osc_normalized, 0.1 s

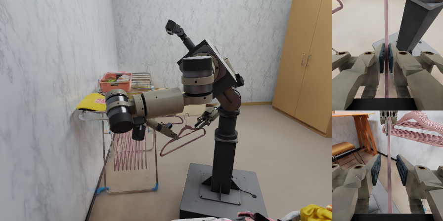R 189 -36 -7, 51 79 -34, 84 -55 -1, 27. L 304 137 -14, -43 -65 -63, -84 55 0, 6. Base. Head 14 65. Camera 109 1164 534, 23 -91 -34, -97 -24 0

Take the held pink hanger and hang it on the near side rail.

[0.038, 0.054, -0.025, 0.000, 0.000, 0.000, 0.31, 0.000, 0.000, 0.000, 0.000, 0.000, 0.000, 1.00, 0.000, 0.000, 0.000, 0.000, 0.000]
